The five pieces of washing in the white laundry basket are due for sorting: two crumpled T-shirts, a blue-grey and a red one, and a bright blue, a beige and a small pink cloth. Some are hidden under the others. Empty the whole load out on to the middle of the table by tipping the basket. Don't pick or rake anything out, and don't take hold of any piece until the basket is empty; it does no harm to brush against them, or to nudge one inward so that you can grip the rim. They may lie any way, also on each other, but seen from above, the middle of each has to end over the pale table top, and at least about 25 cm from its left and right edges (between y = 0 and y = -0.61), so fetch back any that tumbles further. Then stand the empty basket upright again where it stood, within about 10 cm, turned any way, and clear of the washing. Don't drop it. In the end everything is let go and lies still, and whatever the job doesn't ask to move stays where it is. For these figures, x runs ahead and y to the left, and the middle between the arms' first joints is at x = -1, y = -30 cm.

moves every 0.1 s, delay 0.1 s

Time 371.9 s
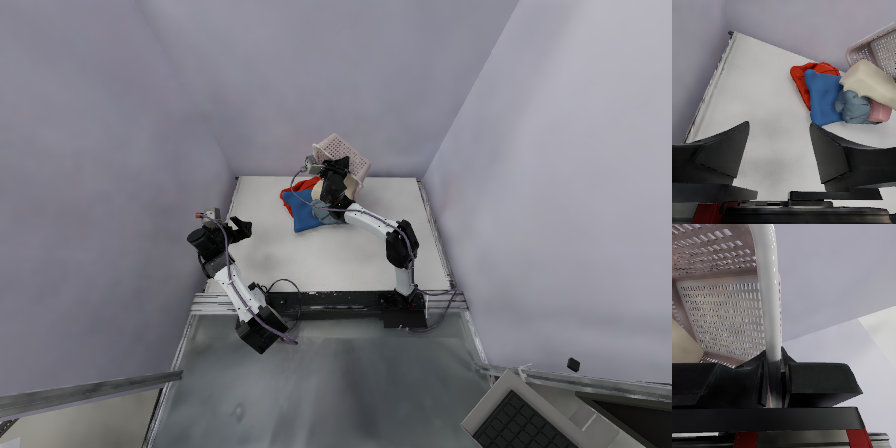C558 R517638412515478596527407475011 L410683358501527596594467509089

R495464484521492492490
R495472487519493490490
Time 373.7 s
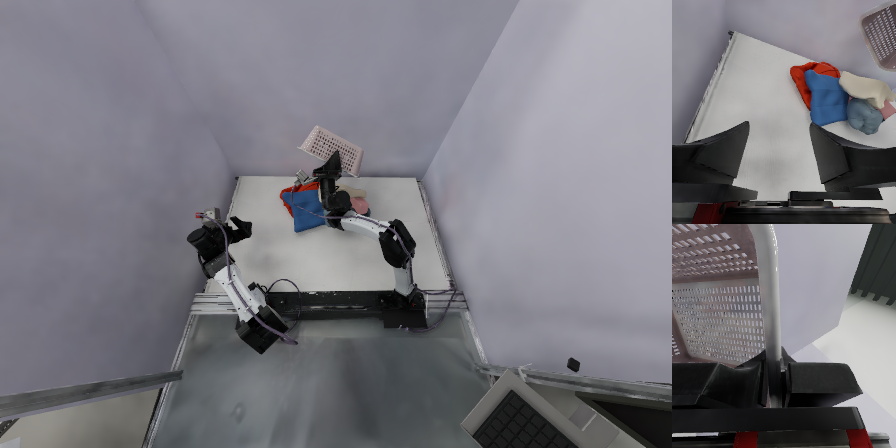C558 R506626404489444582515417446011 L410683358501527596594467509089

R507494500
R507495500
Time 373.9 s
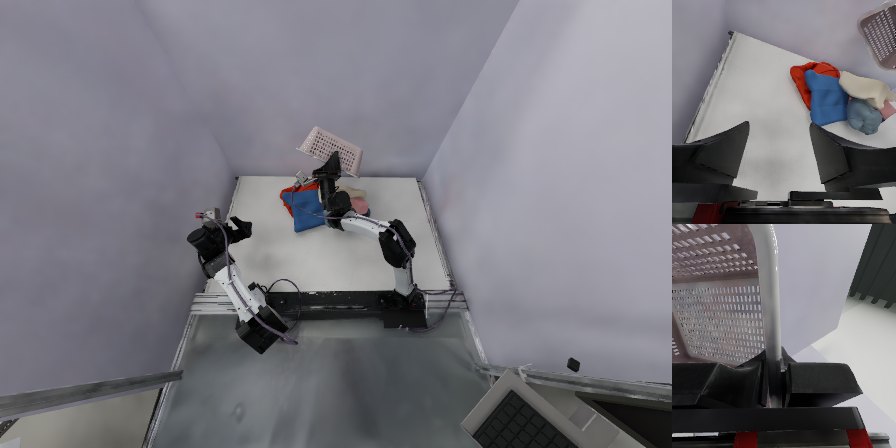C558 R506626404488444582514417446011 L410683358501527596594467509089

R506495500
R505495499
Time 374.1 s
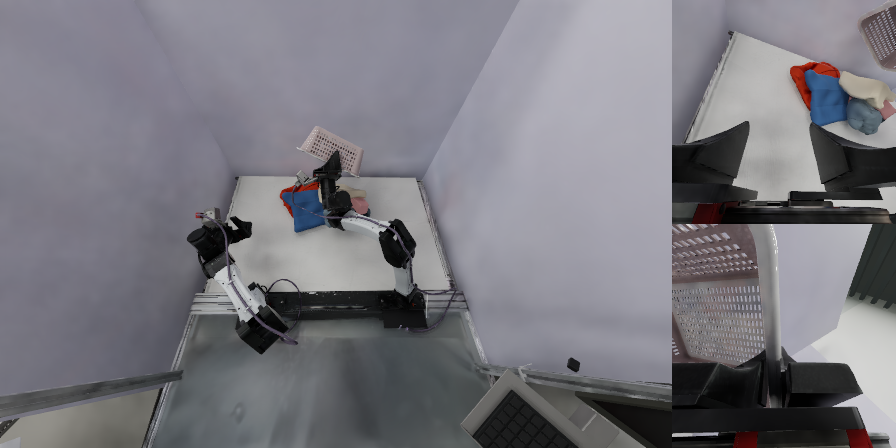C558 R506626404488444582513417446011 L410683358501527596594467509089

R503495498
R503495498
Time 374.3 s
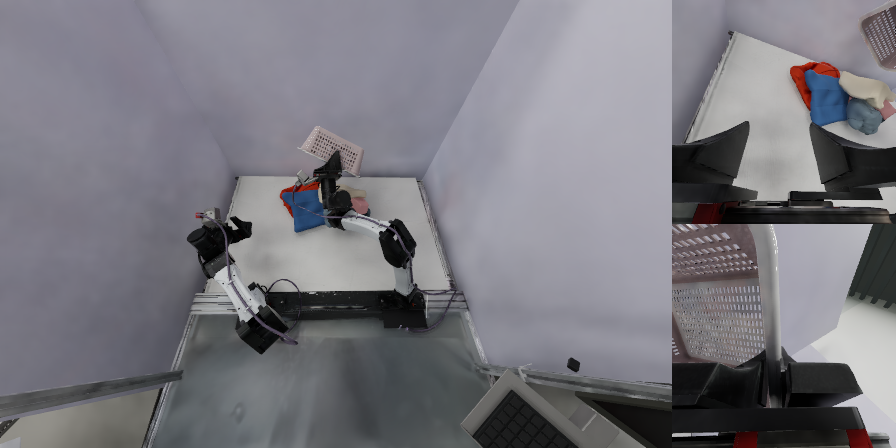C558 R506626404488444582513417446011 L410683358501527596594467509089

R503495498
R503495498
R503496498
R503496498
R503496498
R503496498
R502497498
R501498499
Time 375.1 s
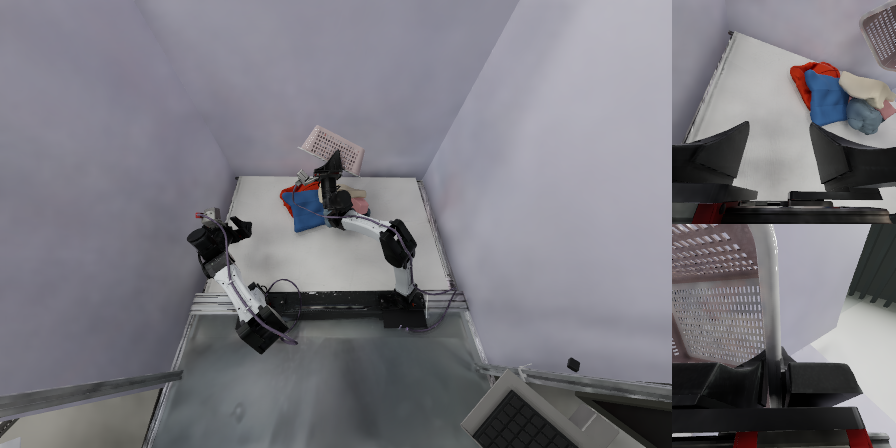C558 R507625404489444582514417445011 L410683358501527596594467509089

hold
hold
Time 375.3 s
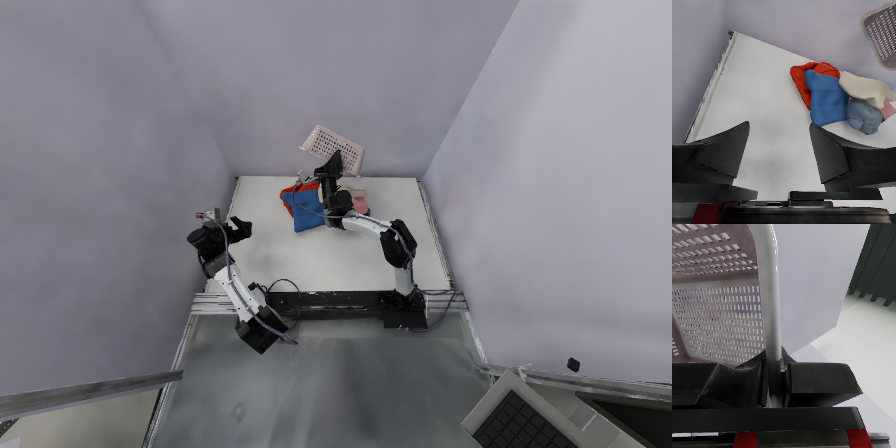C558 R507625404489444582514418445011 L410683358501527596594467509089

hold
hold
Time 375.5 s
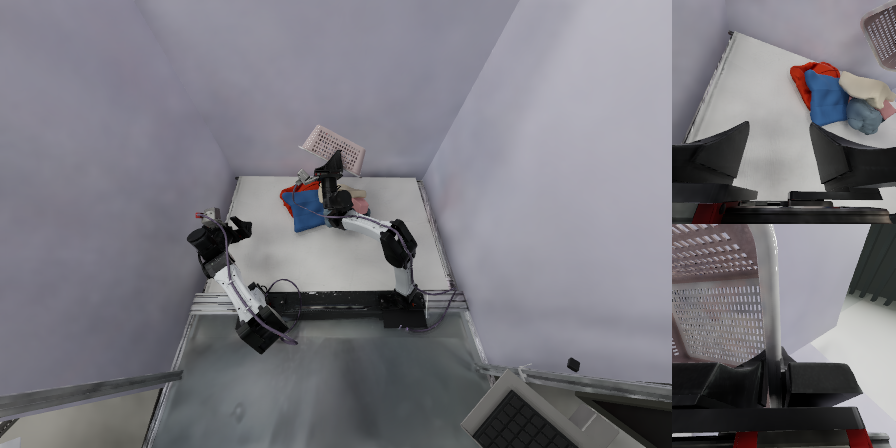C558 R508625404490444582514417445011 L410683358501527596594467509089

hold
R513498496500500506490
R528495492500500512490
R539493488499501516490
R548494487499501520490
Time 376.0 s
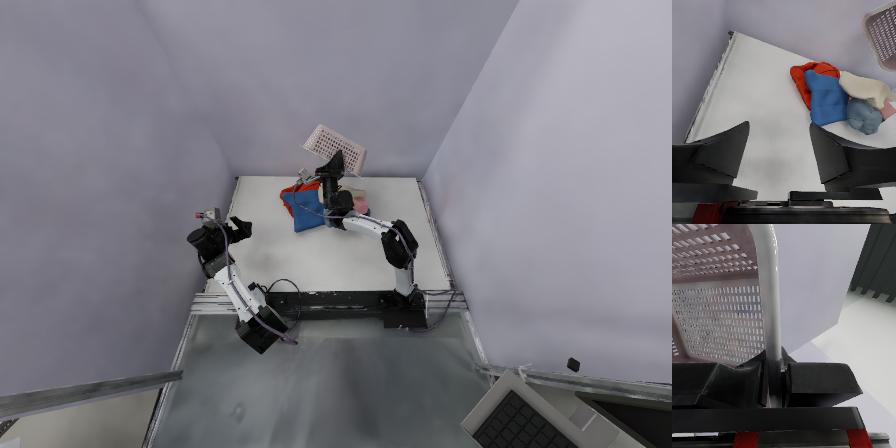C558 R510624403492444582517418446011 L410683358501527596594467509089

R553496490499502522490
R547503495498502520490
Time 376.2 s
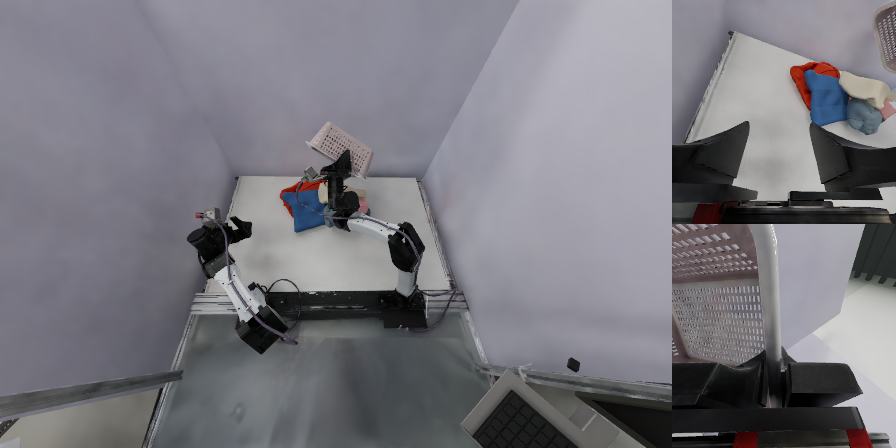C558 R518620399498443582524420445011 L410683358501527596594467509089

R545509499497501520490
R543514500496500520490
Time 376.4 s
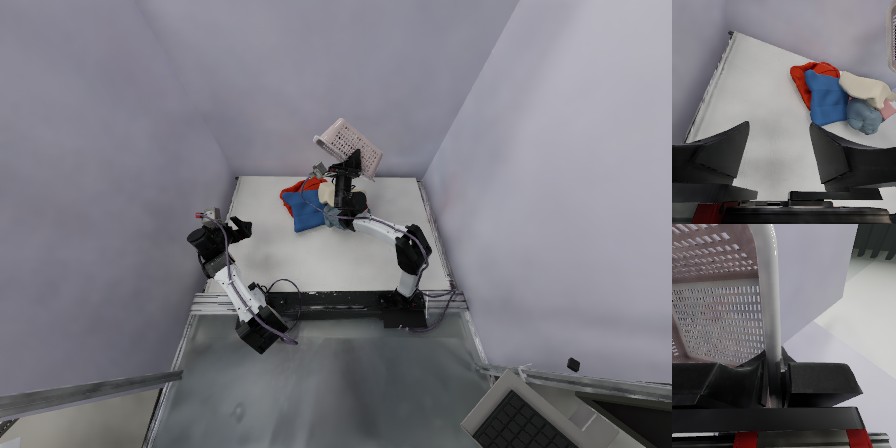C558 R526618397507442581531424444011 L410683358501527596594467509089

R536516502496500518490
R539516502496500519490
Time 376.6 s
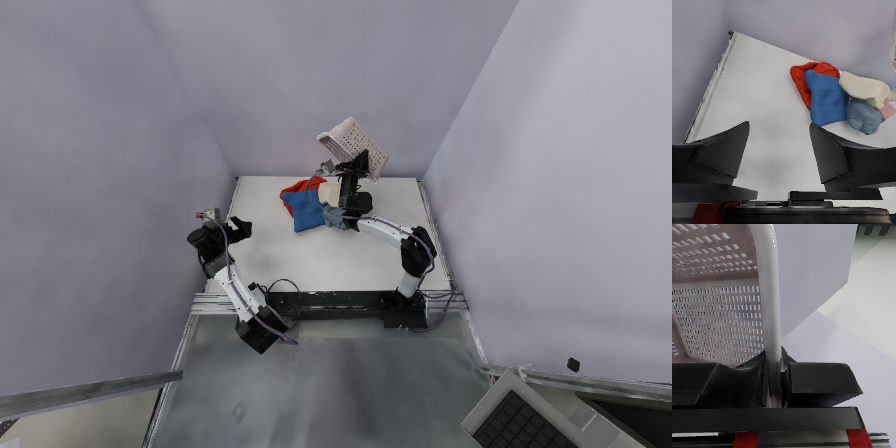C558 R533618397513444582538427444011 L410683358501527596594467509089

R539516503496500520490
R533519505496499518490
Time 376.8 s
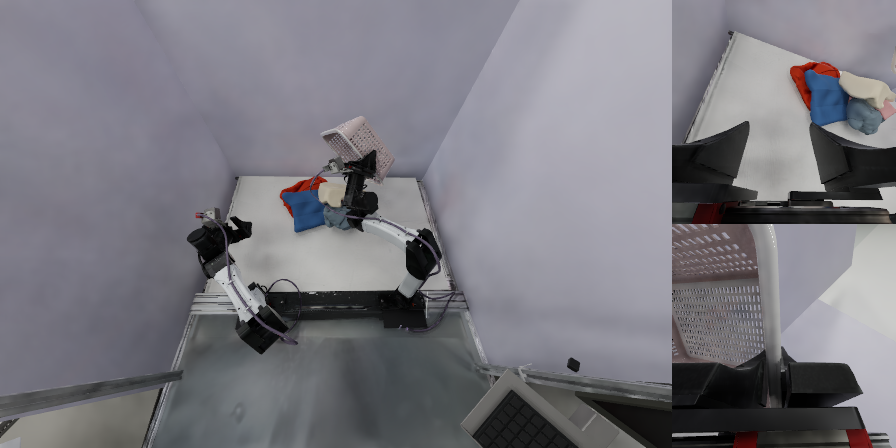C558 R540617395520445581544431443011 L410683358501527596594467509089

R534522506495499518490
R534526508494499519490
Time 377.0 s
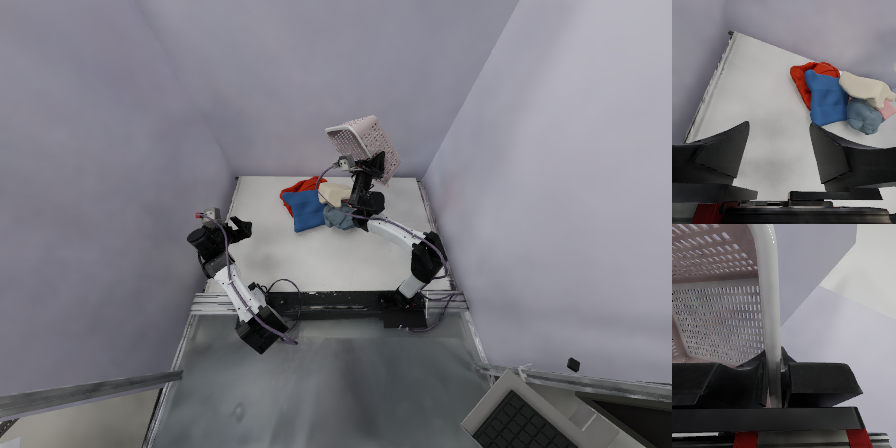C558 R547616394527447581551436442011 L410683358501527596594467509089

R527529510494498516490
R529532510493499517490
